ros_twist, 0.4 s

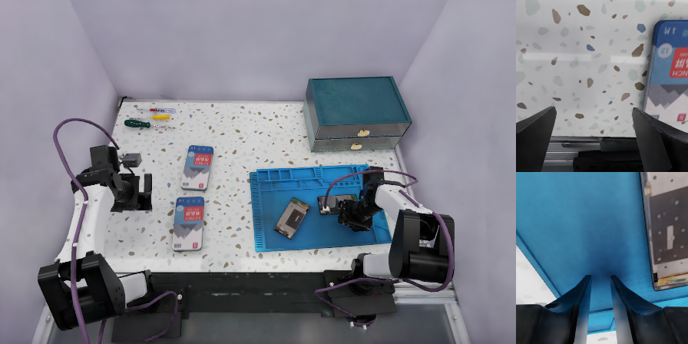R 181 -337 18, 6 22 -97, 97 -26 0, 22. L 244 342 128, 36 -2 -93, -4 -100 0, 80. Camera -158 30 957, 51 -6 -86, -8 -100 2

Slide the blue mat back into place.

right_twist: {linear: {x: -0.012, y: -0.015, z: 0.000}, angular: {x: 0.00, y: 0.00, z: 0.01}}
right_gripper: {position: 0.022}
left_twist: {linear: {x: 0.000, y: 0.000, z: 0.000}, angular: {x: 0.00, y: 0.00, z: 0.00}}
left_gripper: {position: 0.079}
